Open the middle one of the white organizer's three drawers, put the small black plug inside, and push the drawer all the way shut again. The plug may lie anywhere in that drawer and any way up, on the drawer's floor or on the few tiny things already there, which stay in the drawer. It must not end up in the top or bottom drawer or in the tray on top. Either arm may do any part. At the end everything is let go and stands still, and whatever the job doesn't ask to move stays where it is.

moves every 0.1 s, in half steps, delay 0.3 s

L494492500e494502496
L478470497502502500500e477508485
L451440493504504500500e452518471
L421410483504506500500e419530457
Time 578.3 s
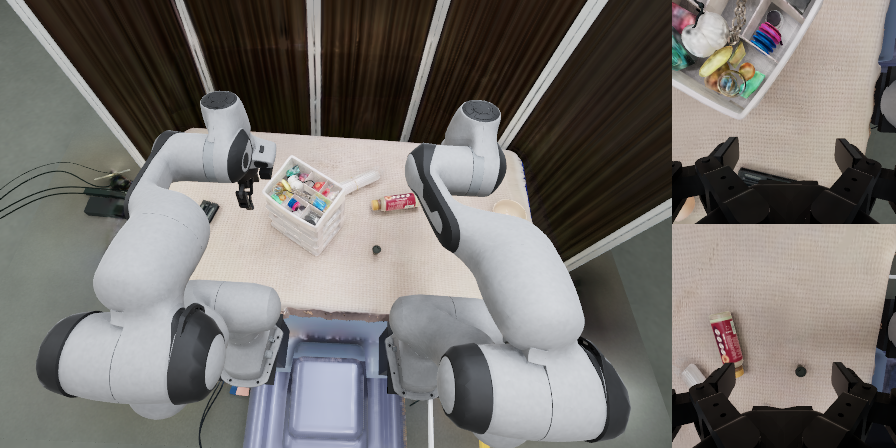C563 R573705371502600502496502400085e564622251 L448710377500600497494497400085e439621261

L394394471504506498500e390544447
L373398460504504494500e372558444
L365418454501504492500e365566448
L371448454499502490500e369568460
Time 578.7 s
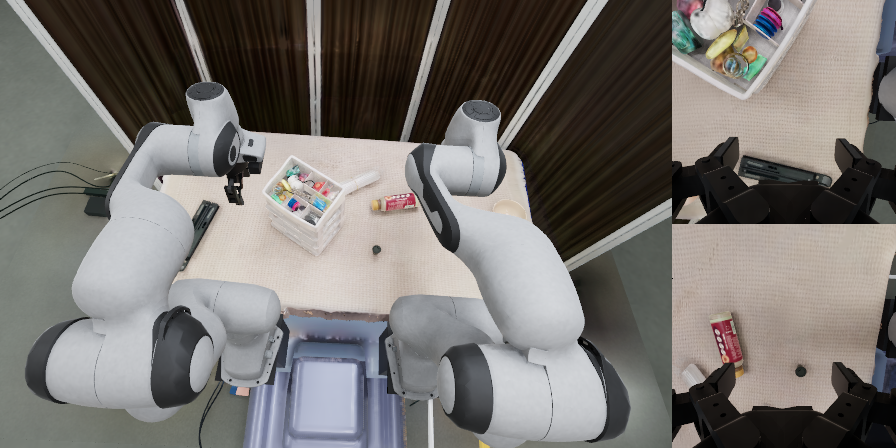C563 R573705371502600502496502400085e564622251 L440702377499600498494498400085e433623259

L391474459495504490500e386562475
L426490471496504492500e415548487
L461498482498504496500e448530495
L486500493
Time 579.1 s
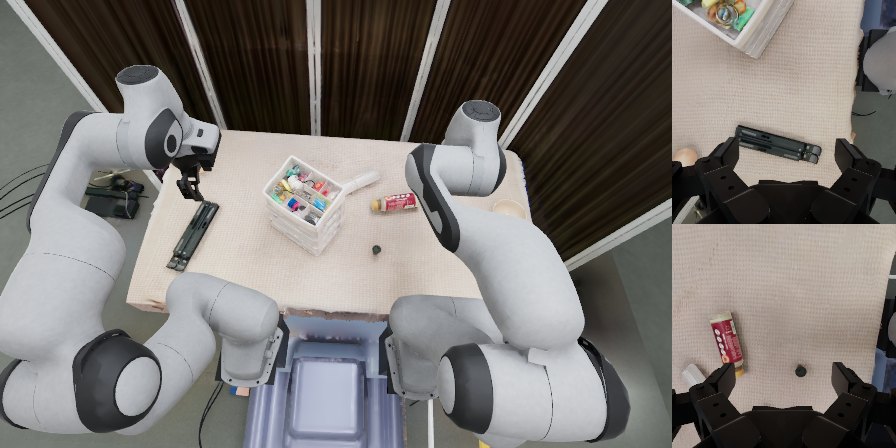C563 R573705371502600502496502400085e564622251 L418690371503600498495498400085e417630253

L496500496498504504500
L498500496498504504500
L496500496498504504500
L496500496498504504500
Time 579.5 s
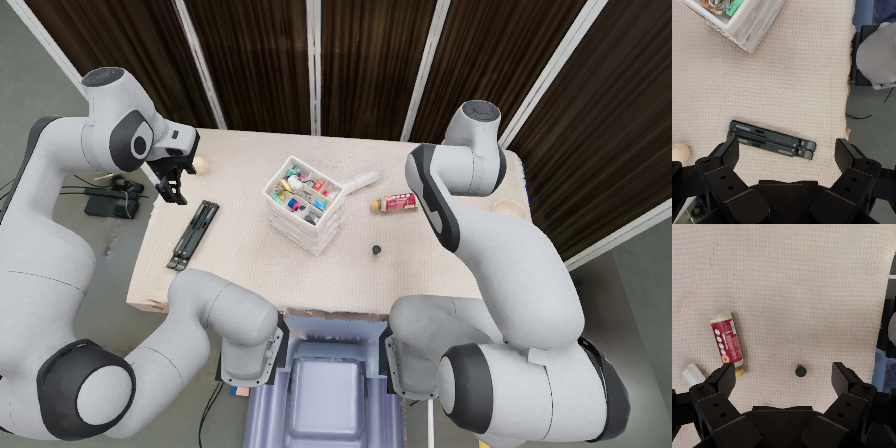C563 R573705371502600502496502400085e564622251 L412689369507600497495498400085e409635251

L496500498
hold
hold
hold
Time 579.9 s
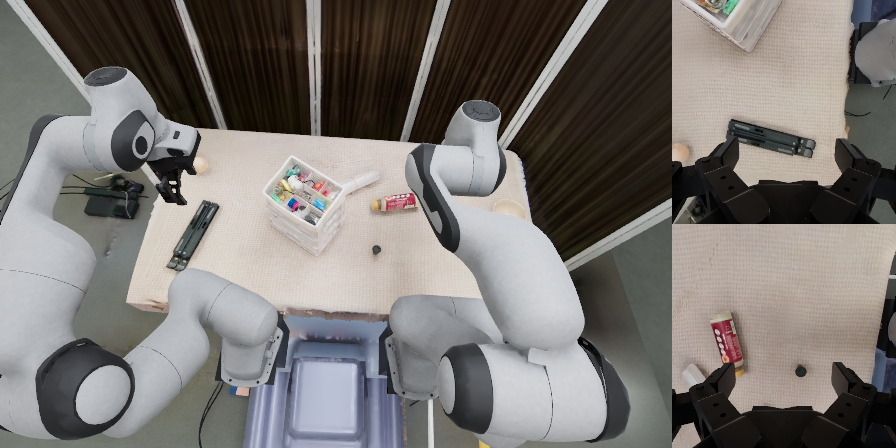C563 R573705371502600502496502400085e564622251 L412689368506600496493497400085e408635251

hold
hold
hold
hold
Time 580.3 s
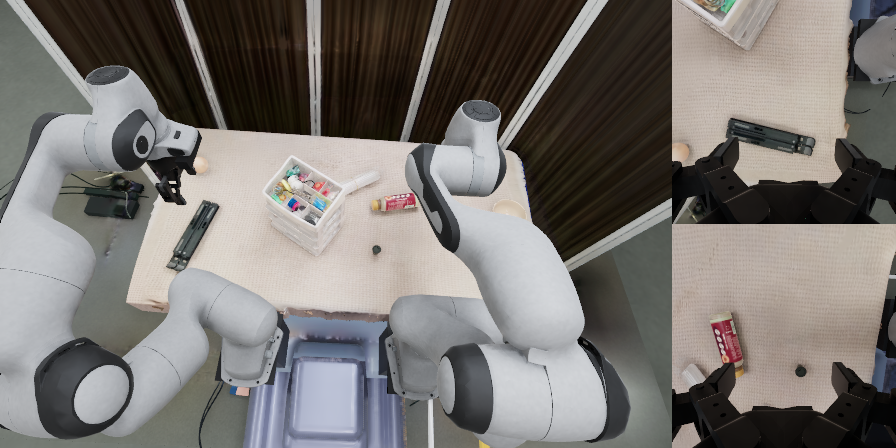C563 R573705371502600502496502400085e564622251 L411689368505600496493496400085e408635252

hold
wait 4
R474504494500490500460
R447508489502482500460
R405514480502468500460
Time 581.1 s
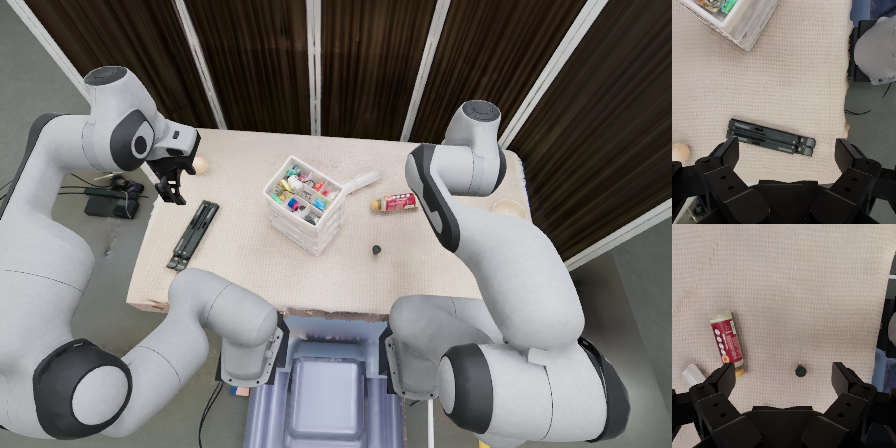C563 R573705371502600502496502400085e564622251 L411689368506600496493497400085e408636252

R374520468504458502476
R355522459506452502491
R353522453506450504500
R357520449508450503500
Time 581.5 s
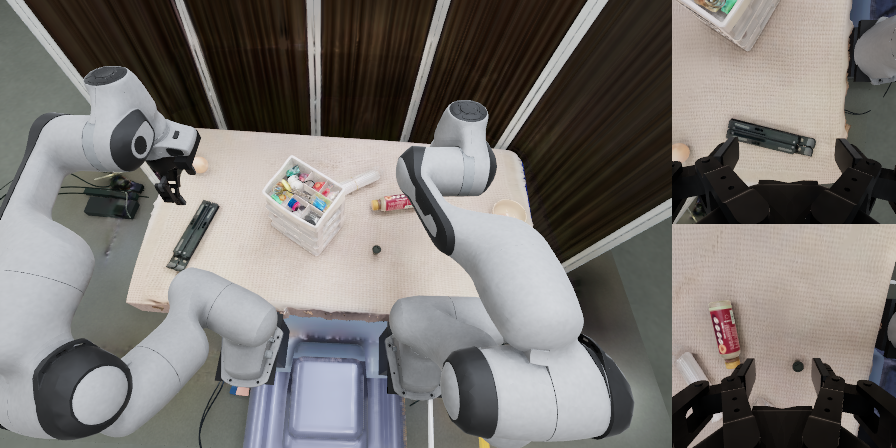C563 R565706371503600502505502400046e566622250 L411689368506600496493497400085e408636252

R359520451508452503500
R361520453508454501500
R361520455508456499500
R361522457508458499500
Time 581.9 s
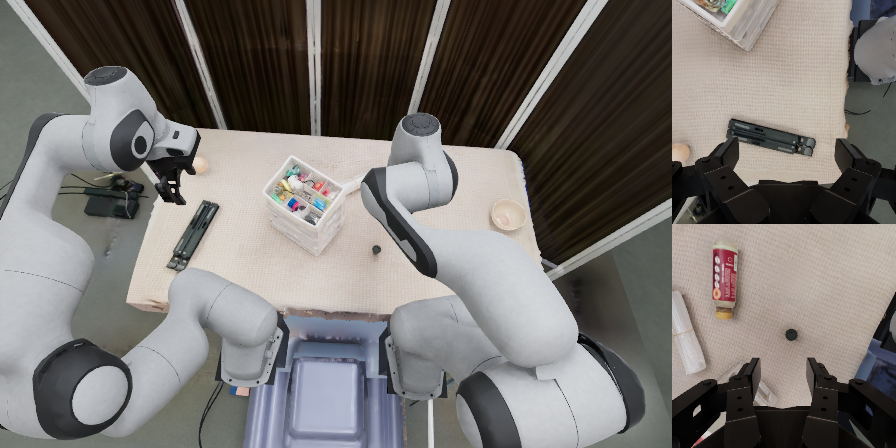C563 R542708365502600505530504405042e570624247 L411689368506600496493497400085e408636252

R361526459508460498500
R360534465506462496500
R356540469504464494500
R352546477501470492500
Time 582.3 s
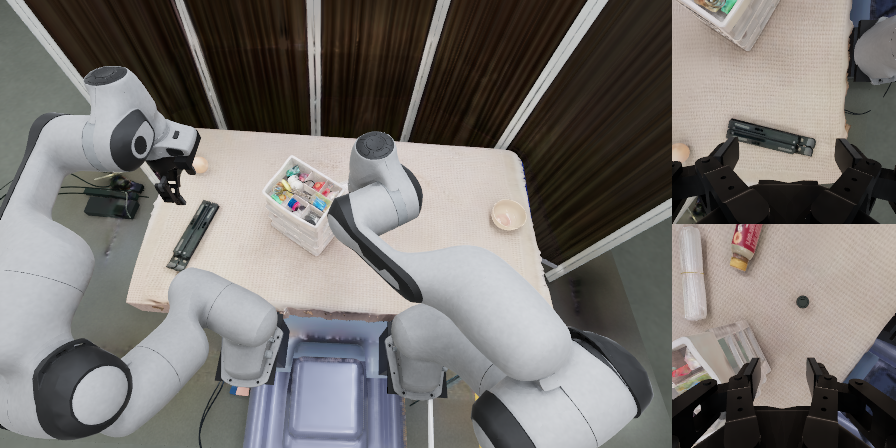C563 R518709358502599512553509416042e574624248 L411689368506600496493497400085e408636252

R349550481499472492500
R351560491499476490500
R358566499499478486500
R364580511501482484500
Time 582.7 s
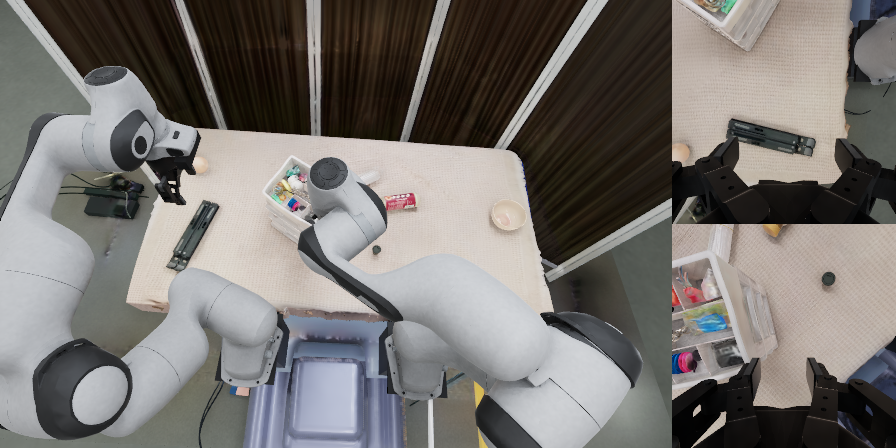C563 R500712353503598519567512427042e572622252 L411689368506600496493497400085e408636252

R369592522501484482500
R382602531499488484500
R392608537495492486500
R406608538493496488500
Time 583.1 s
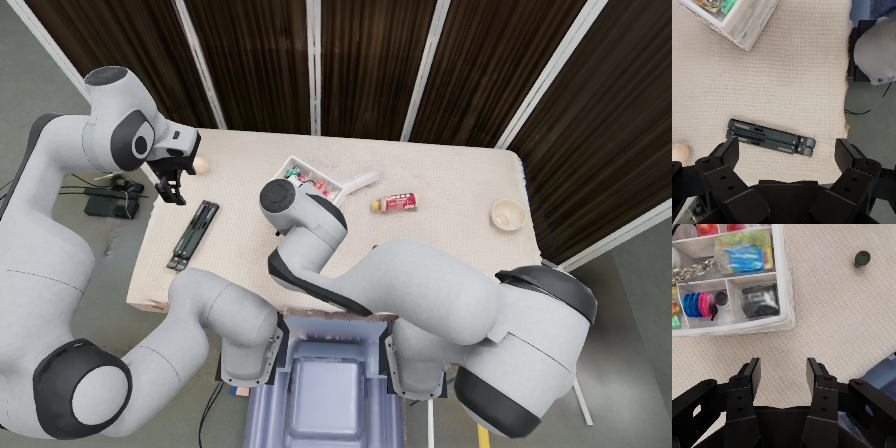C563 R480720351508597524576509436042e562617266 L411689368506600496493497400085e408636252

R414604539491498491500
R428594533492500493500
R442582528492500493500
R459556517494502494500
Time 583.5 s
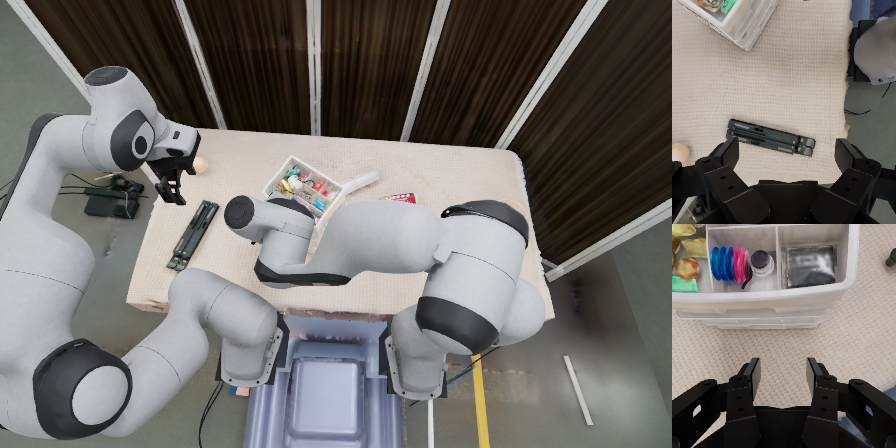C563 R467734355515595528581505441042e550616290 L411689368506600496493497400085e408636252

R475532510
R486514505
R494504504
R498502504
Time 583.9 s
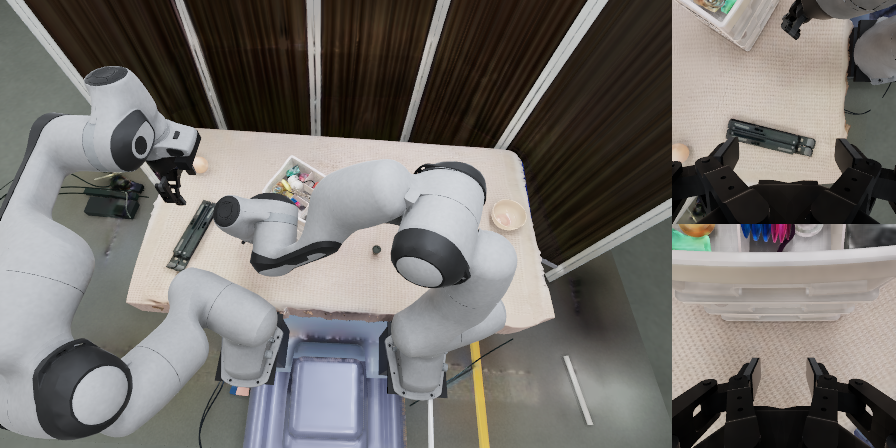C563 R459745359517596524581500441042e544620311 L411689368506600496493497400085e408636252

R500504504
R500506504
R498506502
R498506502
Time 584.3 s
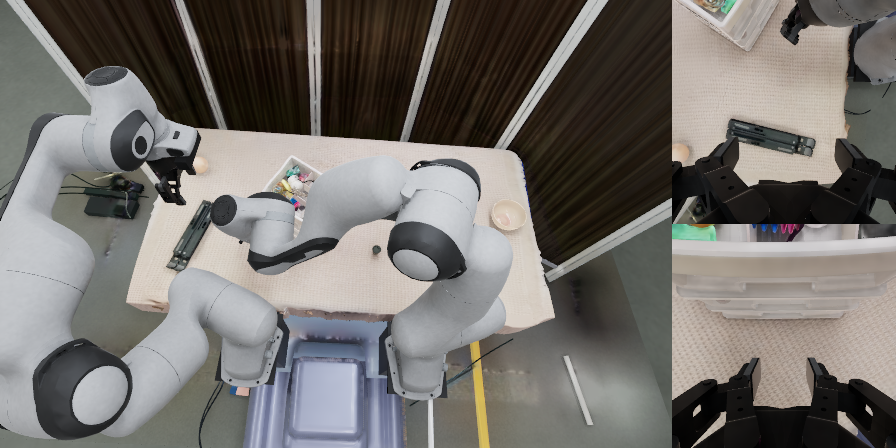C563 R458745359518595524581500441042e543621313 L411689368506600496493497400085e408636252

R496506500
R498504500
hold
hold
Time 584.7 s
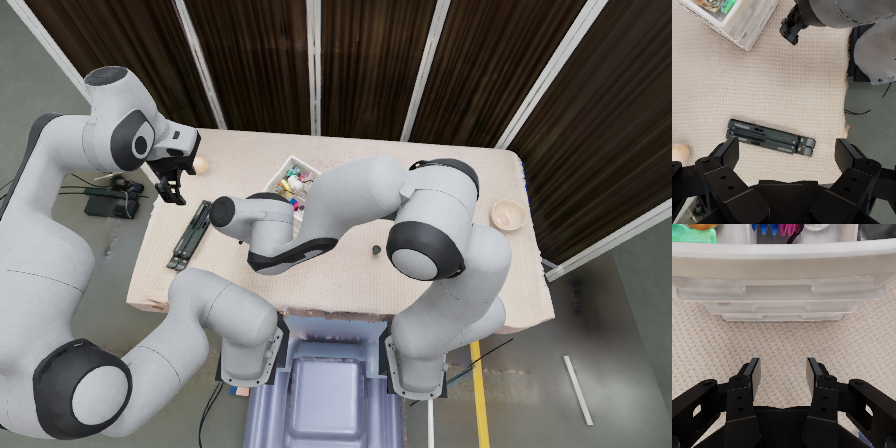C563 R458745360519595525580500441042e543622313 L411689368506600496493497400085e408636252

hold
hold
hold
R506512508504498498500
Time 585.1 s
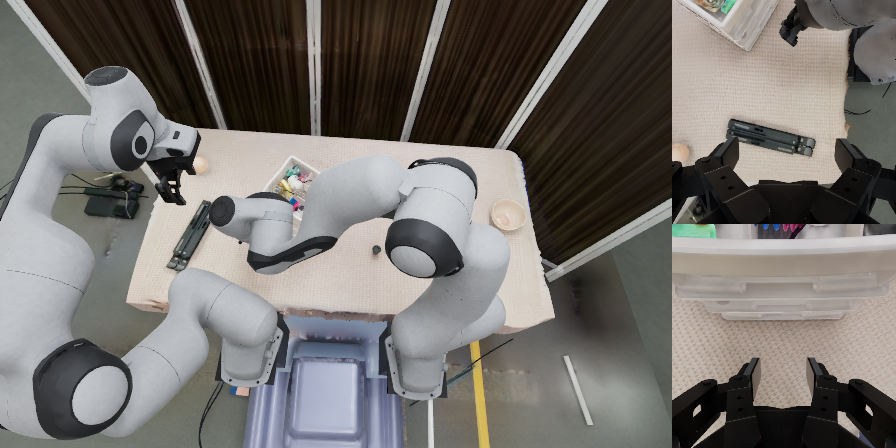C563 R458746360519595524580499440042e542622314 L411689368506600496493497400085e408636252

R513526517508498496500
R517542523510500493500
R522554525509500491500
R524560525509500491500
R522558525509500491500
R515542517506500494500
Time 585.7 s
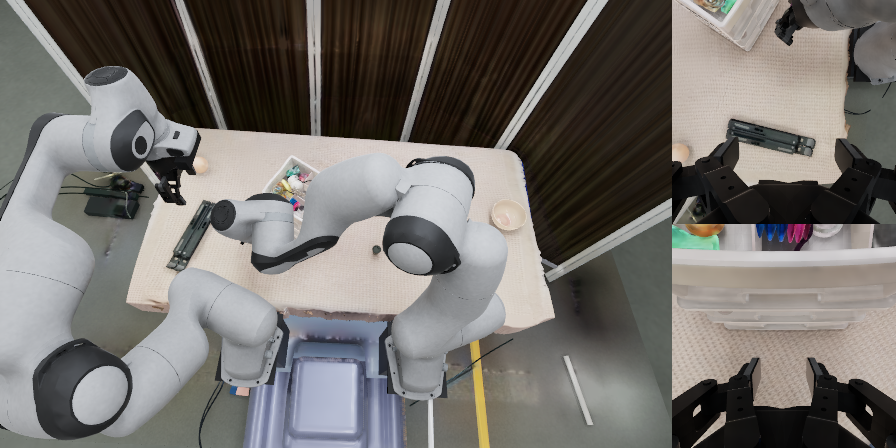C563 R460750364521593530581501441042e541624317 L411689368506600496493497400085e408636252

R511530517506500494500
R509520519506500496500
R505512516
R507508514
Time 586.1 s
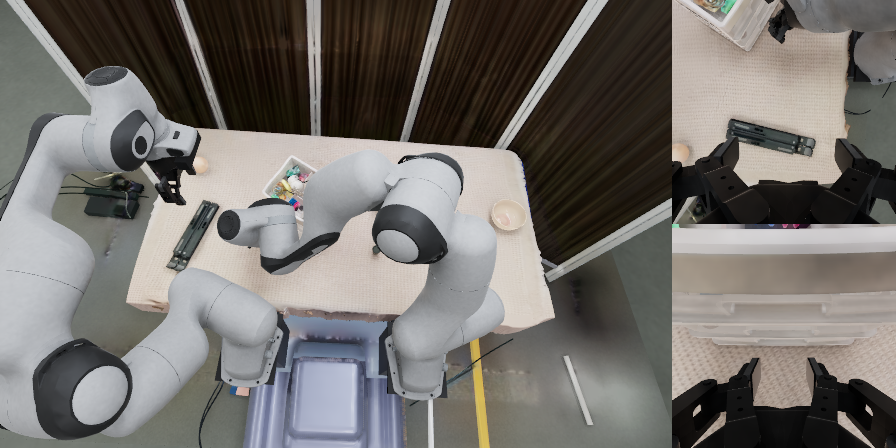C563 R464757367525591534581500441042e539626321 L411689368506600496493497400085e408636252

R509506513502500498500
R507504512
R507502512
R507502512502500500500
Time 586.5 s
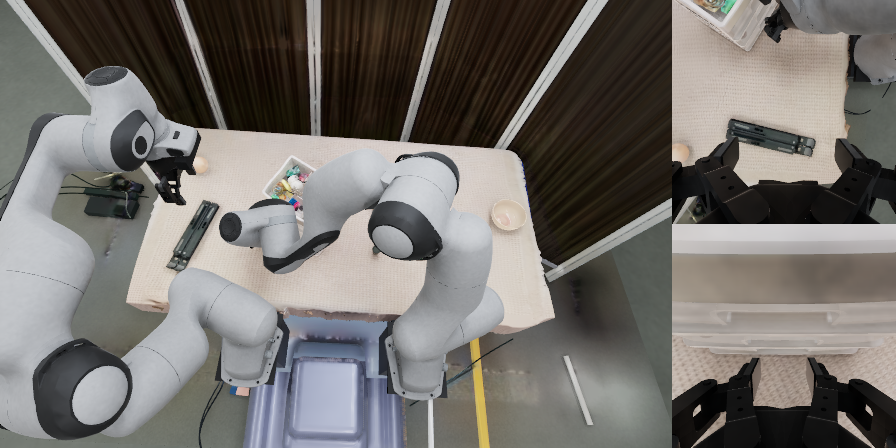C563 R465759369526589536581500441042e538628323 L411689368506600496493497400085e408636252

R505502512
R507502514
R509502513502500500500
R507502510
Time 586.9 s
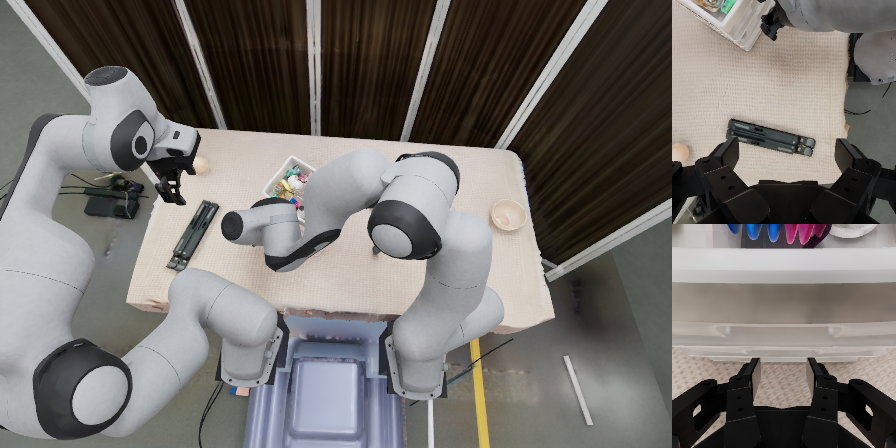C563 R466759371527589537581500441042e538628323 L411689368506600496493497400085e408636252

R504502506
hold
hold
hold
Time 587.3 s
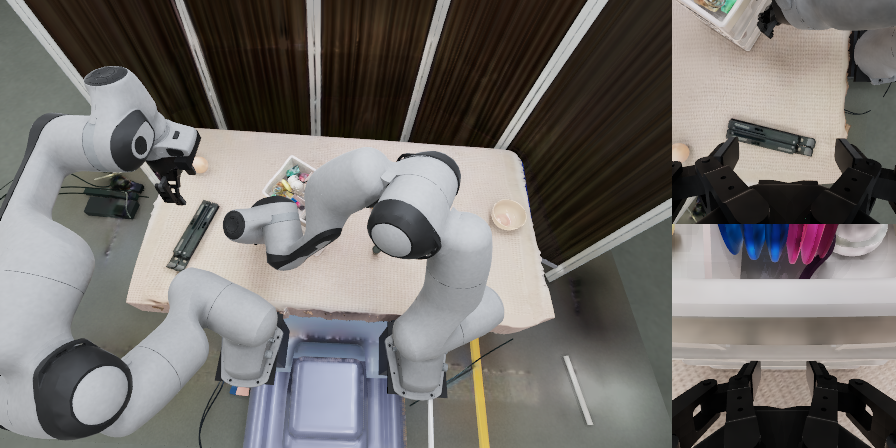C563 R467759373528588538581500441042e538628323 L411689368506600496493497400085e408636252

hold
R502502502500500500514
R502502502500500500514
R502502502500500500513
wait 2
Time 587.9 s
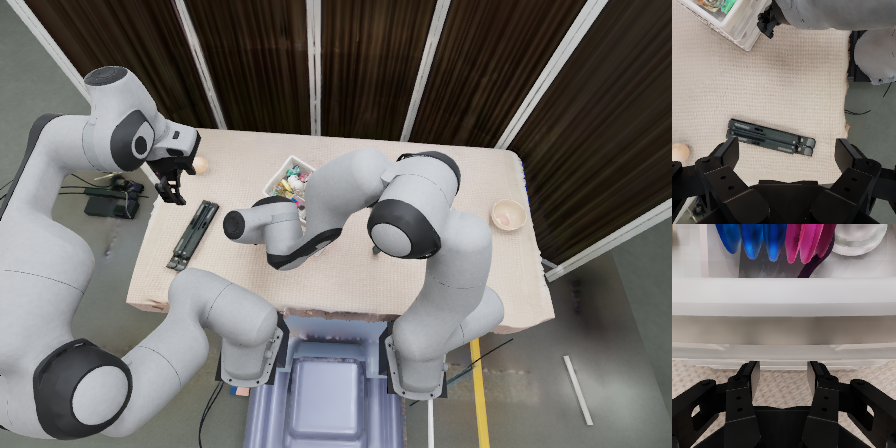C563 R467760373528588538581500441048e538628323 L411689368506600496493497400085e408636252

hold
hold
hold
hold
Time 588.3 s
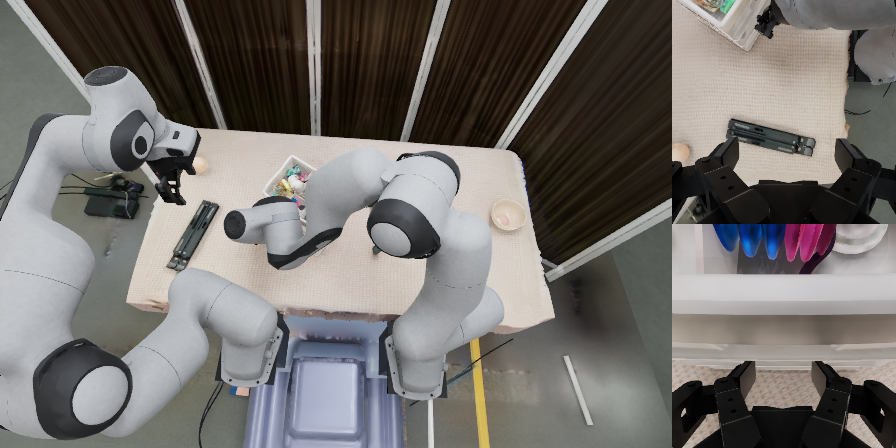C563 R468760373528588538581500441053e538628323 L411689368506600496493497400085e408636252

hold
R493498490498500502500
R487498481496500502500
R474498462492500504500
R463500448490500507500
R463500448490500507500
R463500448488500507500
R465502450488500507500
R467502454488500507500
R471502458488500505500
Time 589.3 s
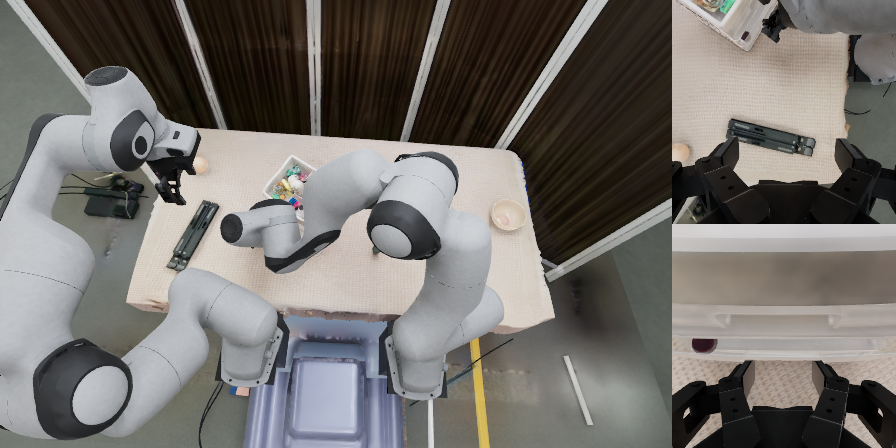C563 R465760369526589537581501442053e537628323 L411689368506600496493497400085e408636252

R474502462488502505500
R476502463488502505500
R476502463488502505500
R476502463488502505500
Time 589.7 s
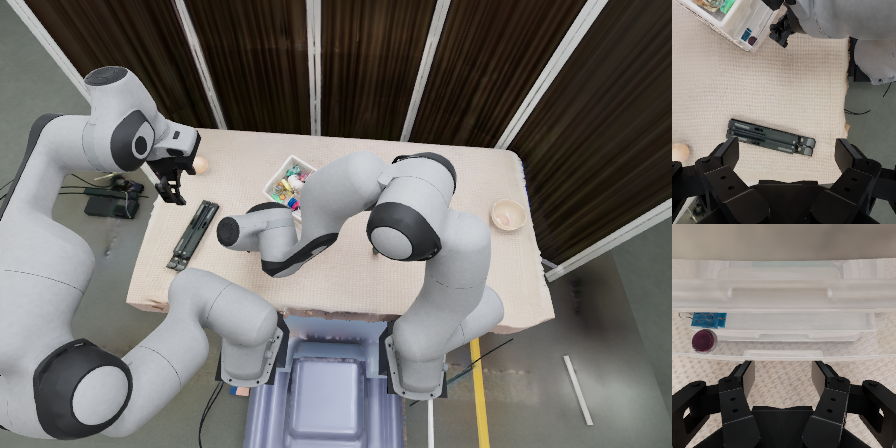C563 R462760365524590535581501442053e537628322 L411689368506600496493497400085e408636252

R476502463488502505500
R478502469490502503500
R482502473490502503500
R485502477492502502500
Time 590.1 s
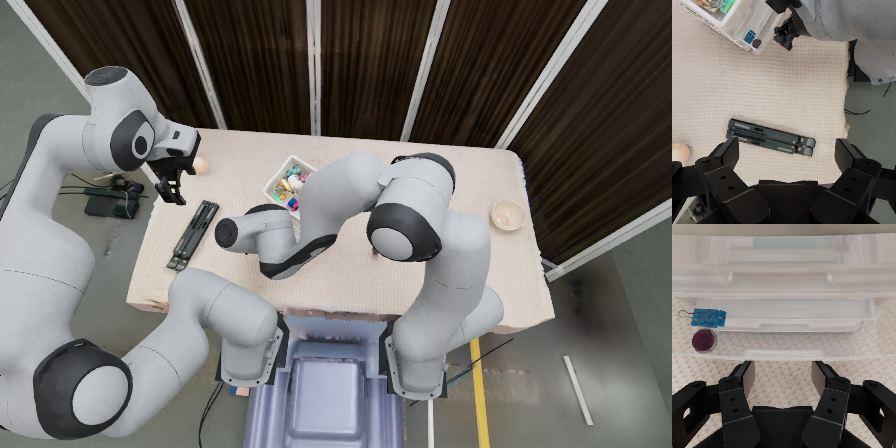C563 R460760363523591534581501442053e537628322 L411689368506600496493497400085e408636252

R487502479492502502500
R487502479492502502489
R487502479492502502489
R489502483492502501489
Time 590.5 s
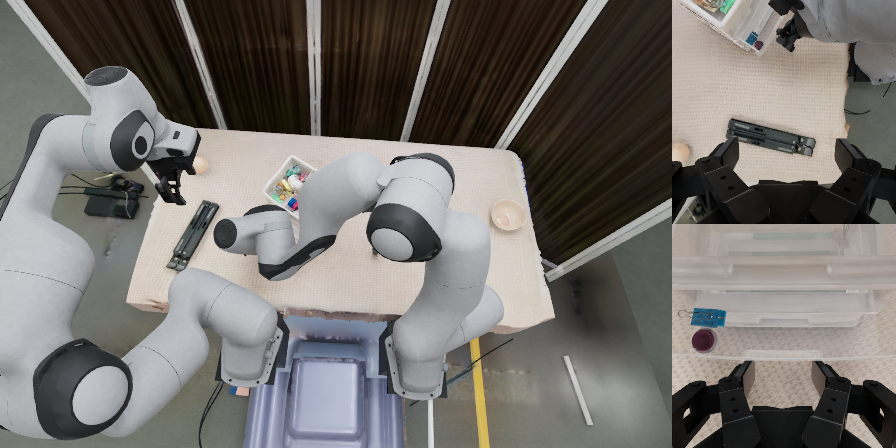C563 R459760362523591534581501442053e536628322 L411689368506600496493497400085e408636252

R493502490
R496502498
hold
R500500500500500500500
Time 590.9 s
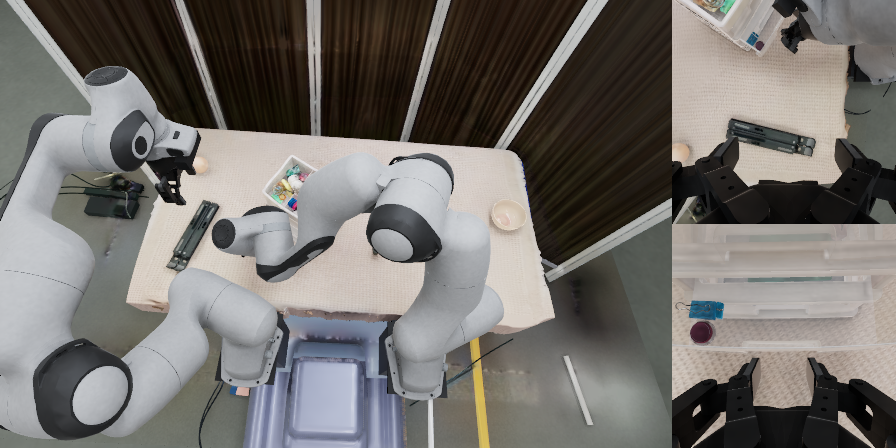C563 R458760359522593531580501441042e536628322 L411689368506600496493497400085e408636252

R500500500
hold
hold
R495490488498500500500
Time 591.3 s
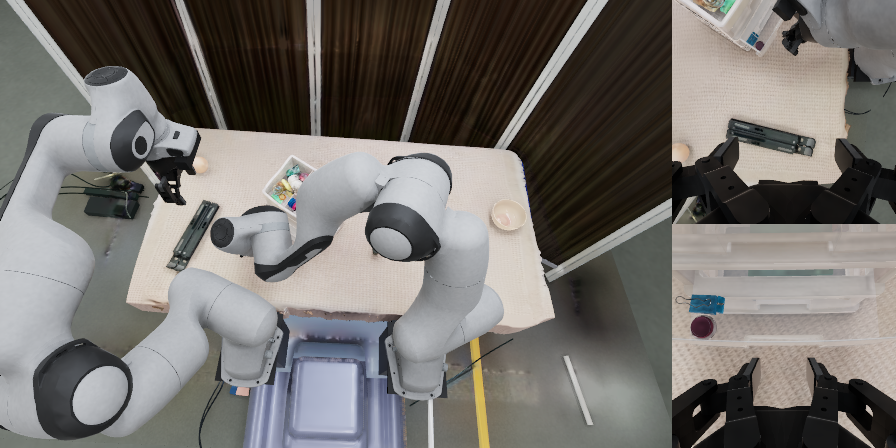C563 R457760359521593530581500441042e536629322 L411689368506600496493497400085e408636252

R489482477
R496456462490498507500
R507434455485498511500
R536414460481496513520
R566404470485494513520
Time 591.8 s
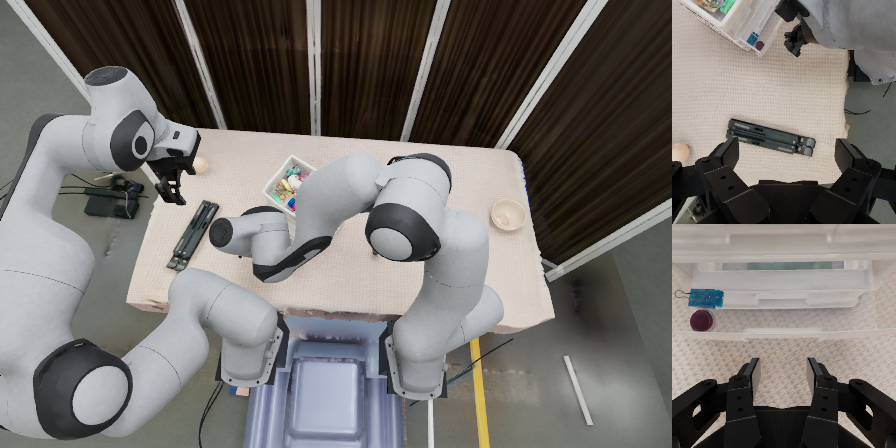C563 R456760357521594527580499440042e536628322 L411689368506600496493497400085e408636252

R595412480491494509518
R613426485494492506505
R623438486496492504500
R627444488498494502500
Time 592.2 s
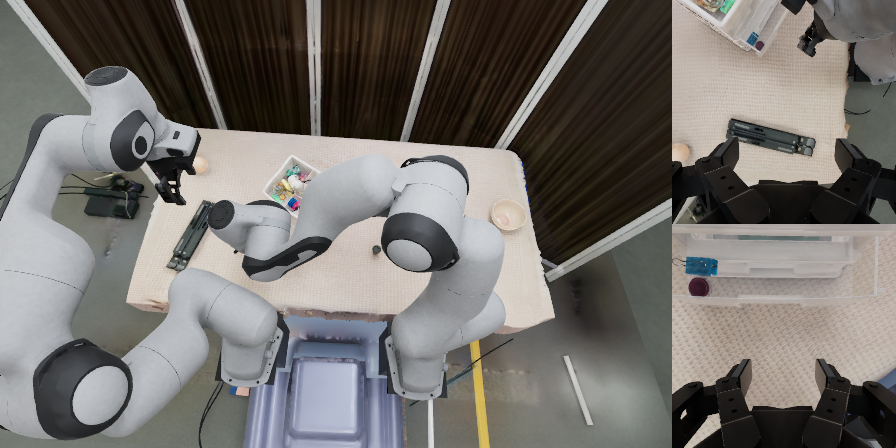C563 R454750348513599511581495442059e542623314 L411689368506600496493497400085e408636252

R642446491498494502500
R656444490494494502500
R666450492494496502500
R666458492494496502500
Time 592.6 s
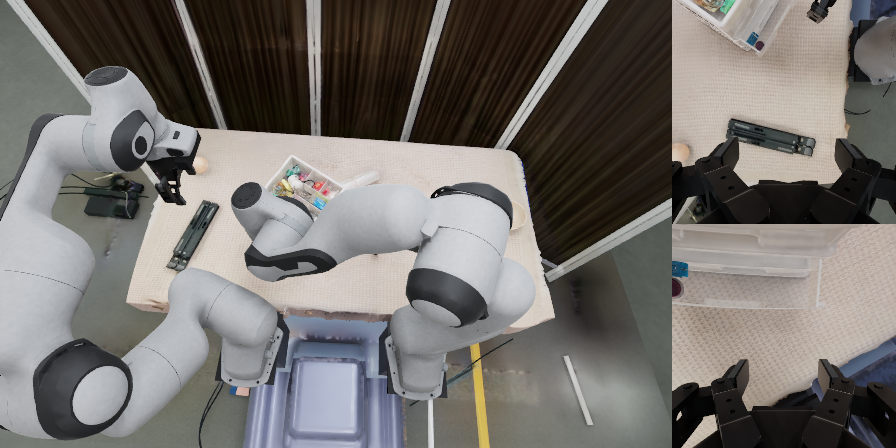C563 R468740343508600498584492447062e550616291 L411689368506600496493497400085e408636252

R660474494496498502500
R654488494498500502500
R646506499500502504500
R640516503502504504500
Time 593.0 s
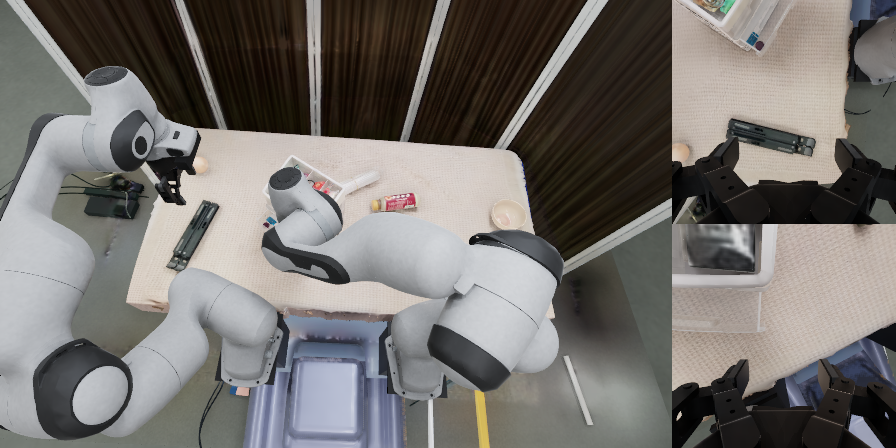C563 R488733343506599490586489450062e558615273 L411689368506600496493497400085e408636252

R641534513504506504500
R640546521508508503500
R637564540512510503500
R637578551516510503500
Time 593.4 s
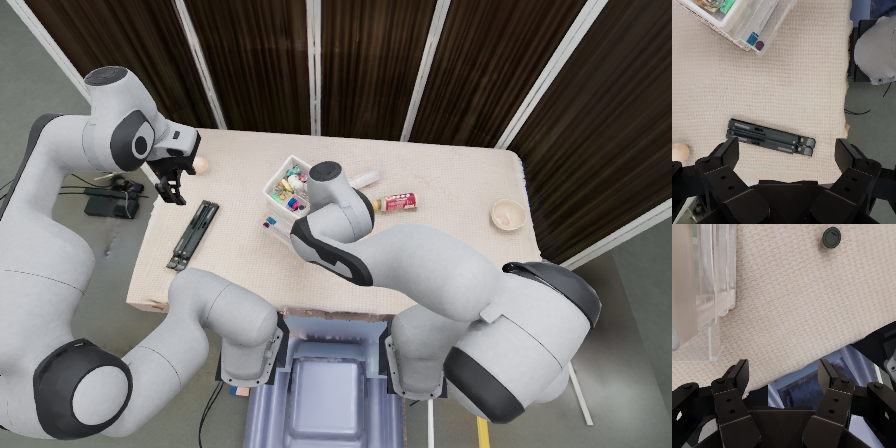C563 R504734344505599487586489451062e563617265 L411689368506600496493497400085e408636252

R626584558518510501500
R614590559516510499500
R596592556512508497500
R582592555510506495500
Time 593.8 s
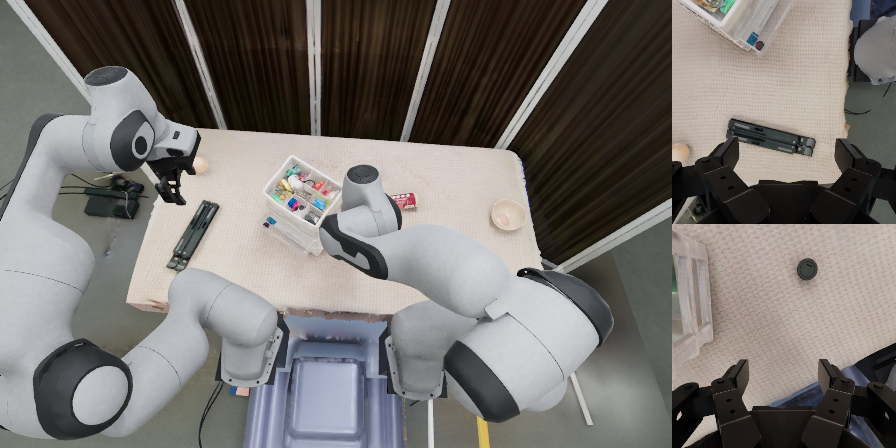C563 R521742350500600490584495446062e563617265 L411689368506600496493497400085e408636252

R567584548508504496500
R557574541506502496500
R542552523
R529530514
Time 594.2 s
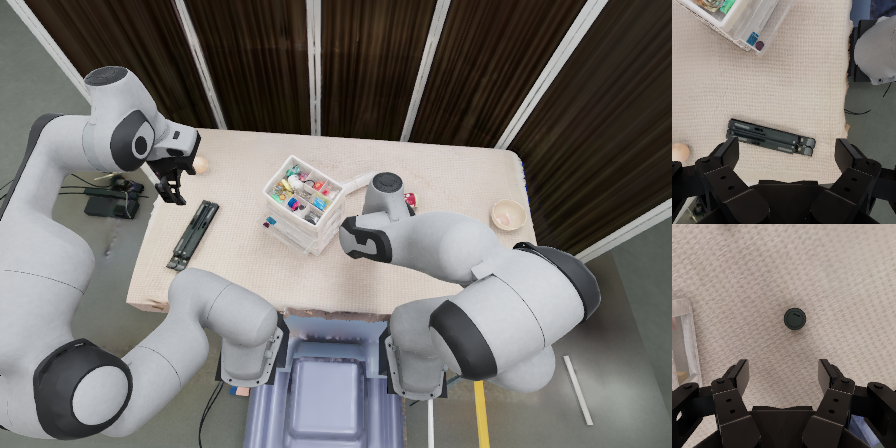C563 R533754359499600498581500442062e560615275 L411689368506600496493497400085e408636252

R519512509
R515500509
R516498507
R516500505
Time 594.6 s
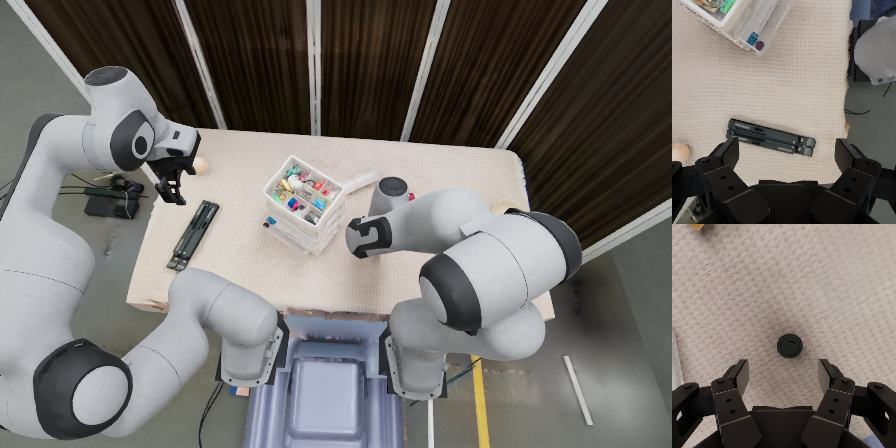C563 R538762362499600499580500440062e559614288 L411689368506600496493497400085e408636252

R516500503
R512500501
R508502498
R506502496
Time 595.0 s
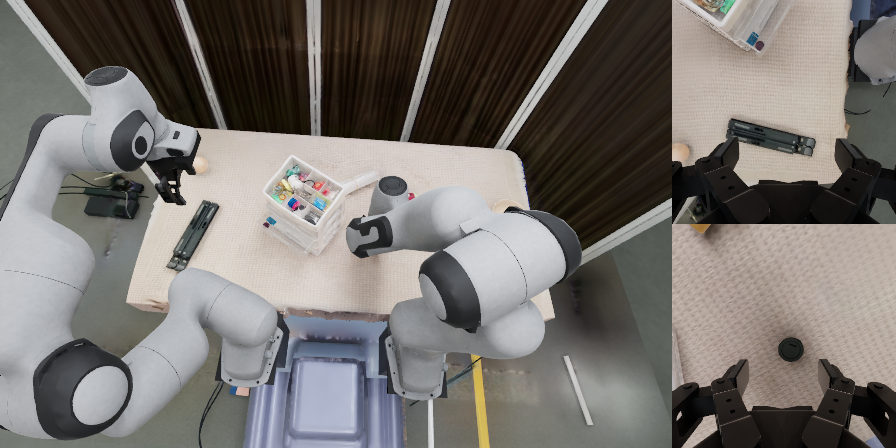C563 R538761364500600500581500442062e559614289 L411689368506600496493497400085e408636252

R504502494
R502502494
R502500496
hold
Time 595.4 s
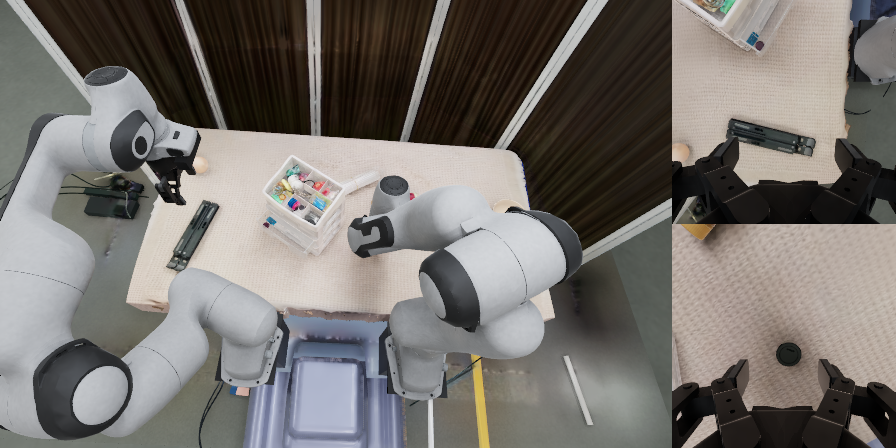C563 R539762364500600500581500442062e559614289 L411689368505600496493497400085e408636252

hold
hold
hold
R500516498
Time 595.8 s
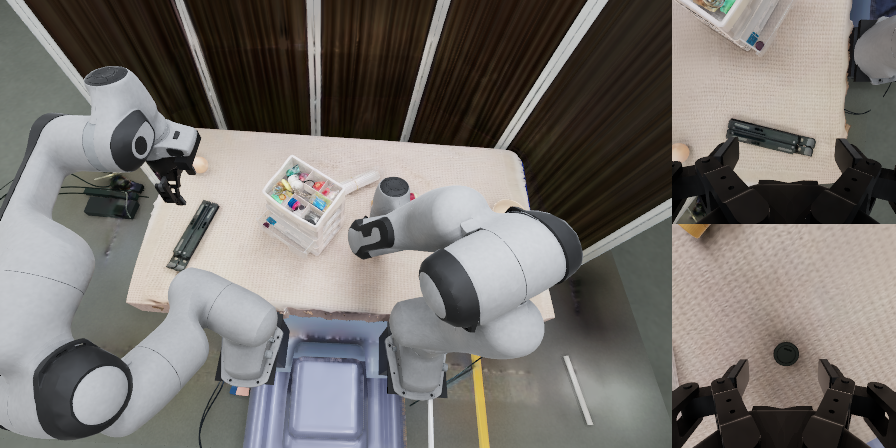C563 R540762363500600500581500442062e559614289 L411689368505600496493497400085e408636252

R502532496
R502532496
R500544496
R498546498
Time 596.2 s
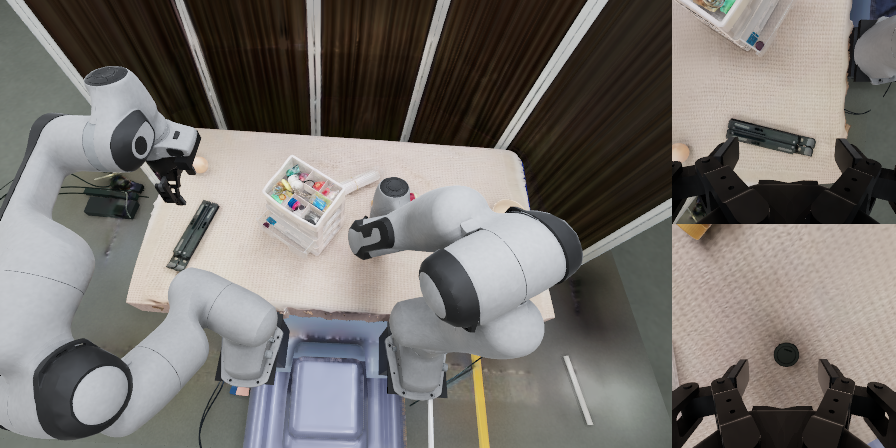C563 R540762364501600501581500441062e559614290 L411689368505600496493497400085e408636252

R496548500
R494544500
R492538501
R490534503
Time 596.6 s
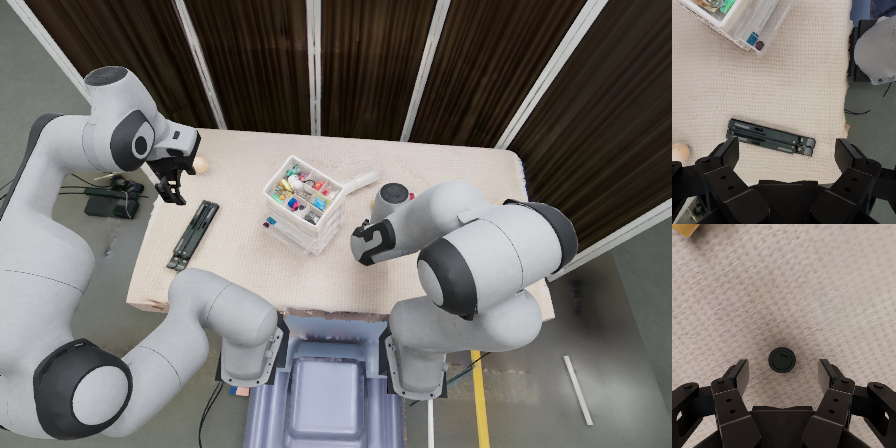C563 R541767363501600502581500442062e559614295 L411689368505600496493497400085e408636252

R490530505
R490530505
R490530507
R490526507
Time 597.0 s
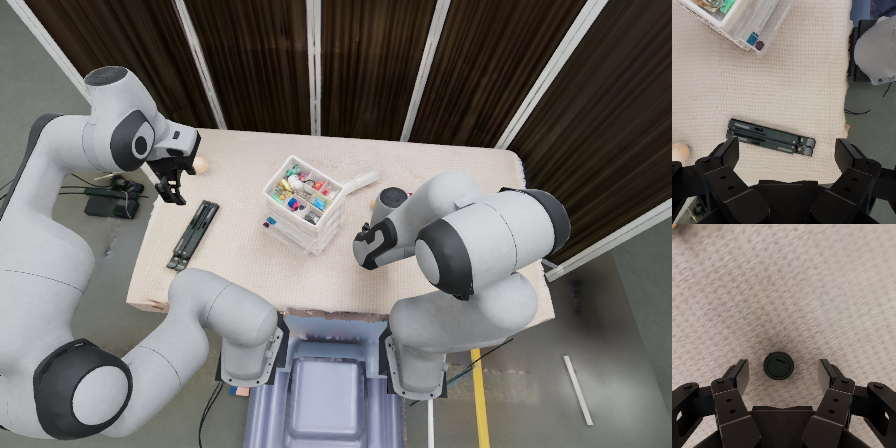C563 R541770362501600502581500442062e559615301 L411689368505600496493497400085e408636252

R491520509
R491516511
R493512512
R493510512
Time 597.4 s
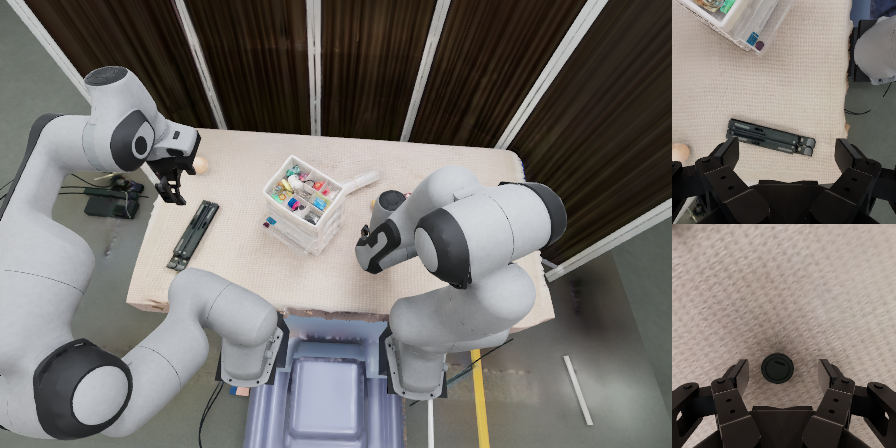C563 R541773361501600502581500442062e560616304 L411689368505600496493497400085e408636252

R493510512
R493510510
R494508506
R496506502
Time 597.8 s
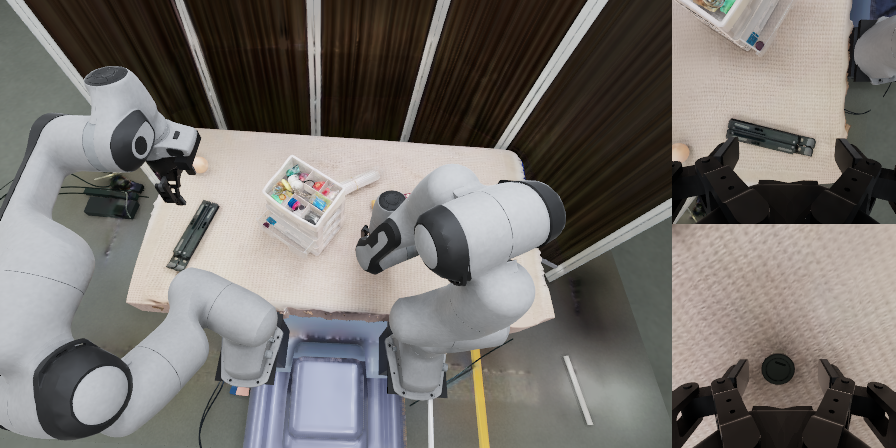C563 R541774362501600501581500442062e560616306 L411689368505600496493497400085e408636252

hold
hold
R500496498
R502496498
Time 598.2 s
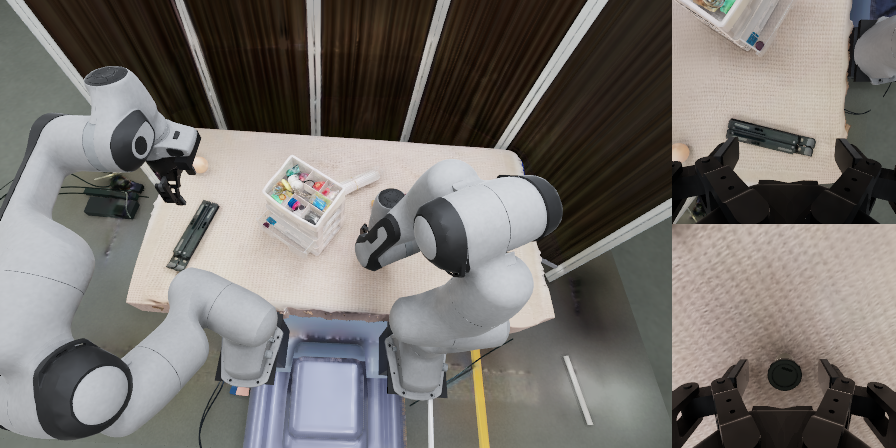C563 R540775363500600500581500441062e560617309 L411689368505600496493497400085e408636252

R502496498
R502496500
R504496500
R504496500
R504496500
R502496500
R502496500500500500460
R502496498500500500460
R502496500500500500460
R502496498500500500460
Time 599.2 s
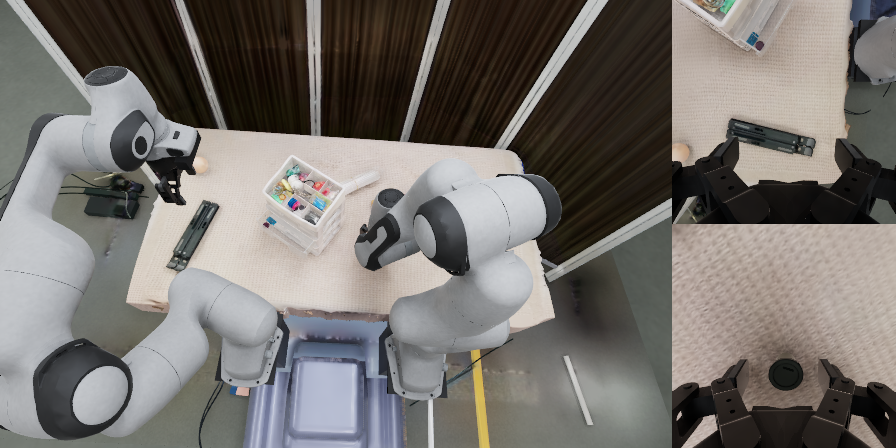C563 R540775363500600500581500441060e560617309 L411689368505600496493497400085e408636252

R502496498500500500472
R502498498500502500473
R502498496500502500473
R502498496
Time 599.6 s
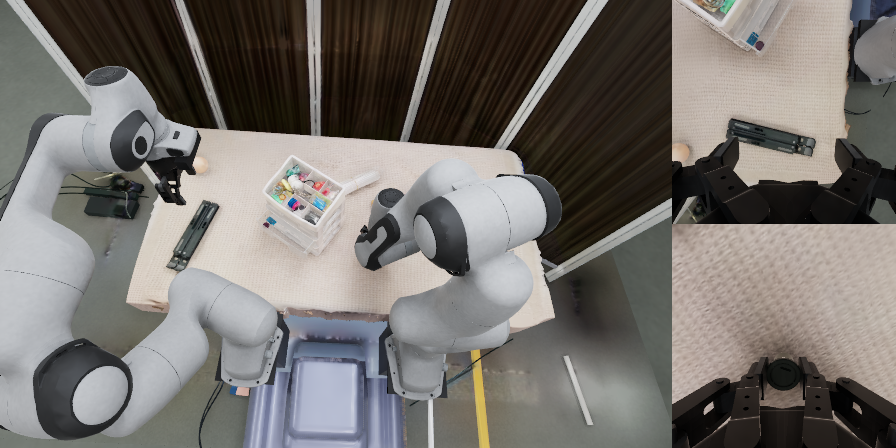C563 R540775363500600500581500442027e560617309 L411689368505600496493497400085e408636252

R502500494
R502500496
hold
R500476498
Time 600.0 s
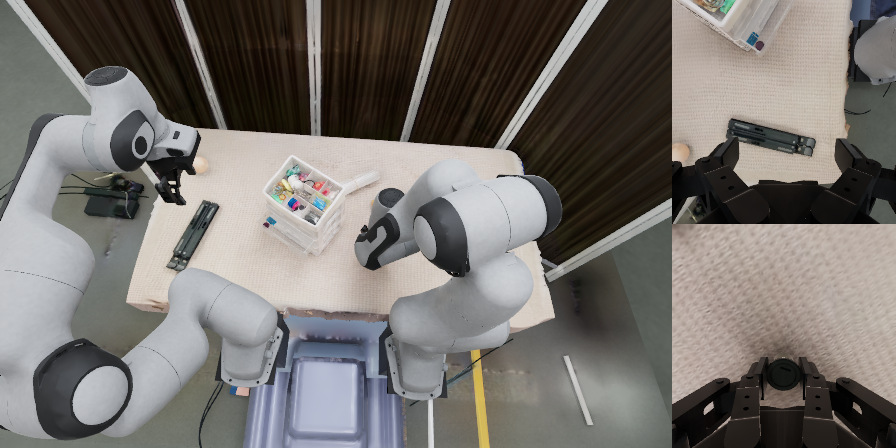C563 R540775363500600500581500441027e560617309 L411689368505600496493497400085e408636252

R498450498
R483412487498498498490
R466380476496496496490
R437366458494494496490
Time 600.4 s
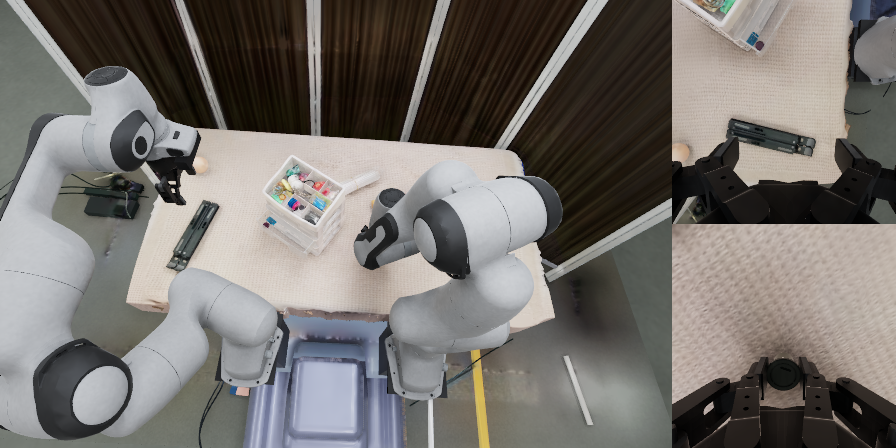C563 R540774363499600499580500441027e560616306 L411689368505600496493497400085e408636252

R417364447492492497490
R400374442492492497490
R392388443492496497490
R387404449494498494490
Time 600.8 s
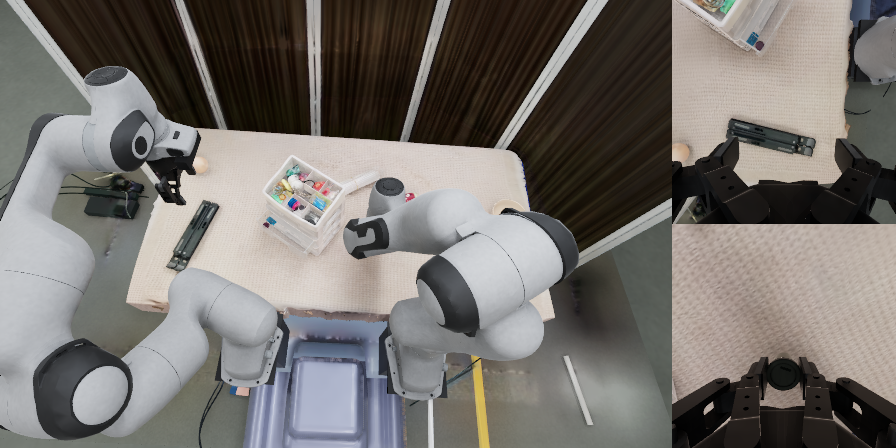C563 R535760358501600493581496442027e558614285 L411689368505600496493497400085e408636252

R385416455494500494490
R384430467498502494490
R382440475500502494490
R381452487506504494490
